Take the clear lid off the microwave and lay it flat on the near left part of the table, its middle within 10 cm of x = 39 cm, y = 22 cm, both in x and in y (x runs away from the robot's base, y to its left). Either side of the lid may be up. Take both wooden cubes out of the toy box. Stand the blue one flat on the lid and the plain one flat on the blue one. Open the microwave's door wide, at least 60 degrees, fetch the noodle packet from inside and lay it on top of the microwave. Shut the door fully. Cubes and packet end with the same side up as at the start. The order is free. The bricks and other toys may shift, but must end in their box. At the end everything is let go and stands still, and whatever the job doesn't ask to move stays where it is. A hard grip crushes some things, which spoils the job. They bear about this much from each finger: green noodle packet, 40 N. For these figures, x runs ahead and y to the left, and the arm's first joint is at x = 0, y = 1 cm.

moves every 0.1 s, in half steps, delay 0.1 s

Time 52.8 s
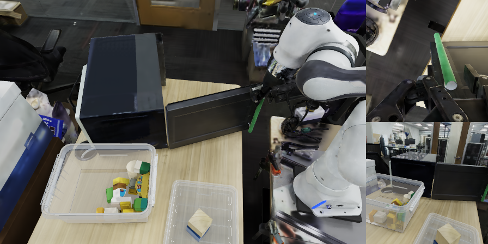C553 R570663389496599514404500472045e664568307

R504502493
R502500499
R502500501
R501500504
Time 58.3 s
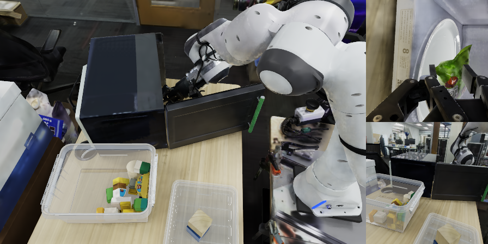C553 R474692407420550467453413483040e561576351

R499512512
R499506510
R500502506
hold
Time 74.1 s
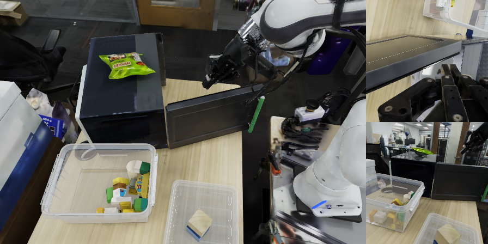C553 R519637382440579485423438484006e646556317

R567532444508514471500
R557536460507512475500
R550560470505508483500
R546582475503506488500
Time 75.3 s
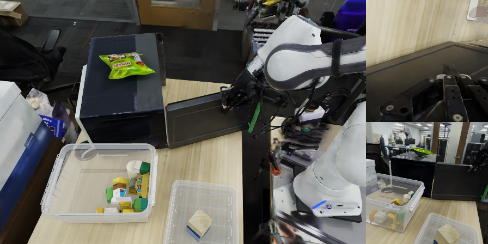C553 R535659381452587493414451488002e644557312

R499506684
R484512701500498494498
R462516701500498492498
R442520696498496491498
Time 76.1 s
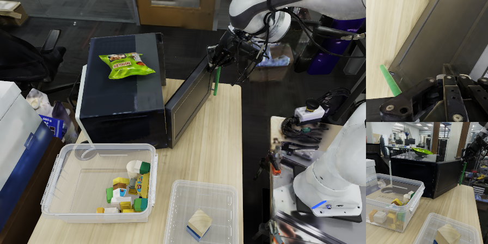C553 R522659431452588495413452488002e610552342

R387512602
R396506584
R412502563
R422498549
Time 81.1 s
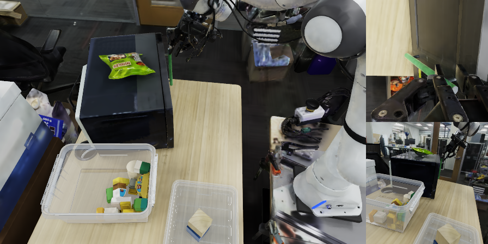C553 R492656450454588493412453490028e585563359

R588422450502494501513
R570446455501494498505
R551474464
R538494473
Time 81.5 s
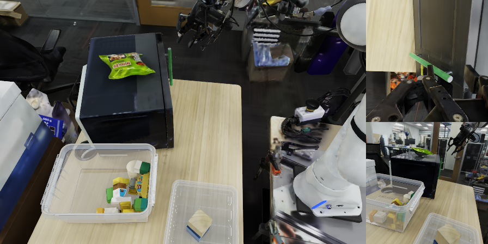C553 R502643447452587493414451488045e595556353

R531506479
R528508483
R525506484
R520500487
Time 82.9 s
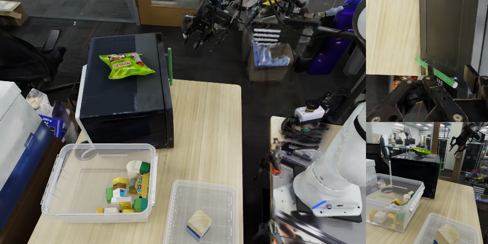C553 R507643443453588492413453487045e599554350

R496504505
R497504503
R497504503
R497502503
hold
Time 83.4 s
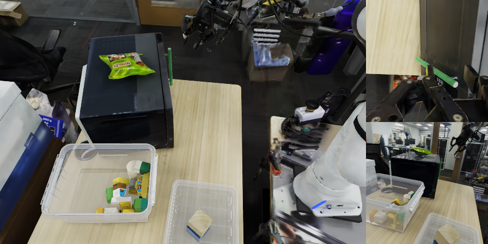C553 R506643443454588492413453487045e599554350

hold
R498498501
R498496501
R498498501
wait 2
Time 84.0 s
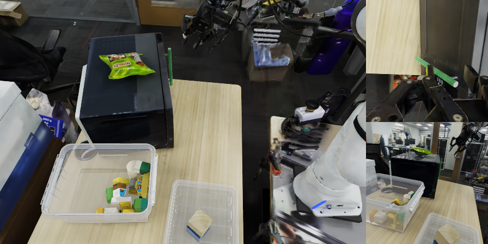C553 R506643444454588493413453487045e599555351

hold
hold
hold
hold
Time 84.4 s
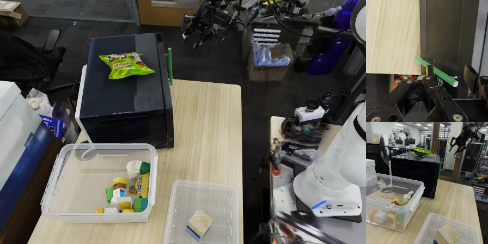C553 R506643444454588493413453487045e599555351

hold
hold
hold
hold
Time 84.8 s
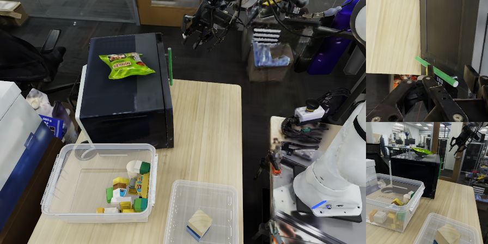C553 R506643444454588493413453487045e599555351

hold
hold
hold
hold
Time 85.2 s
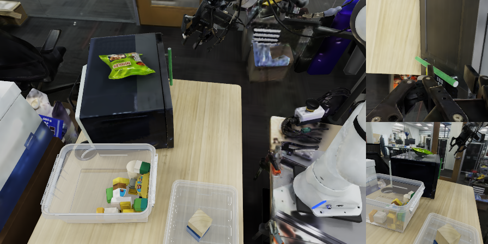C553 R506643444454588493413453487045e599555351

done
